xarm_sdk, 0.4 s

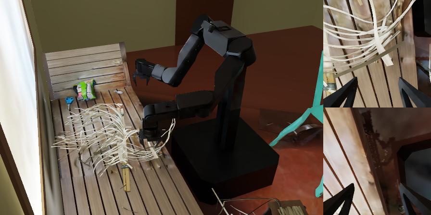R 467 -419 114, 0 0 -100, -97 26 0, 72. L 641 252 151, -4 -14 -99, -97 25 0, 63. Base. Camera 1028 1403 1216, -30 -77 -56, -93 36 0
right.set_servo_cartesian([467.0, -419.5, 114.2, -179.9, 0.0, -104.8])
right.set_gripper_position(611)
left.set_servo_cartesian([640.7, 251.7, 151.3, 180.0, -8.3, -104.5])
left.set_gripper_position(533)
base.move(0.0, 0.0, 0.0)

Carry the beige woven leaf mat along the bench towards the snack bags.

right.set_servo_cartesian([467.1, -419.5, 114.2, -179.8, 0.0, -104.8])
left.set_servo_cartesian([640.8, 252.0, 151.3, 180.0, -8.3, -104.5])
left.set_gripper_position(535)
base.move(18.4, 7.6, 0.2)
